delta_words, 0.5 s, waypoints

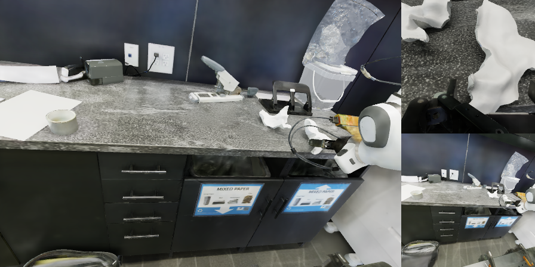R 555 401 661, -4 53 85, 100 0 5, 88. Camera 436, 10 55 83, 98 -17 0

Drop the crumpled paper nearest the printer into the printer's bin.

R right 2 down 5 away 8 cw 2 close 53
